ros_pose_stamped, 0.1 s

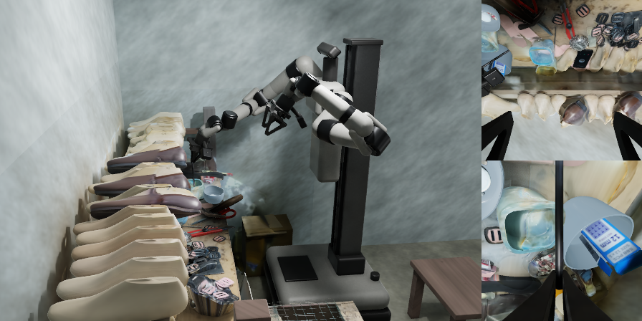R 544 -52 187, 38 -16 -91, 89 33 31, 6. L 276 247 407, 57 -3 -82, 2 100 -2, 89. Camera 512 1806 859, -9 -94 -34, -100 9 0
right_pose: {position: {x: 0.5440, y: -0.0522, z: 0.1868}, orientation: {x: 0.575, y: 0.791, z: 0.049, w: 0.203}}
right_gripper: {position: 0.0059}
left_pose: {position: {x: 0.2757, y: 0.2470, z: 0.4065}, orientation: {x: 0.007, y: 0.954, z: -0.015, w: 0.300}}
left_gripper: {position: 0.0892}

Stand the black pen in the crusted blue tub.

right_pose: {position: {x: 0.5459, y: -0.0652, z: 0.1926}, orientation: {x: 0.570, y: 0.791, z: 0.051, w: 0.218}}
right_gripper: {position: 0.0000}
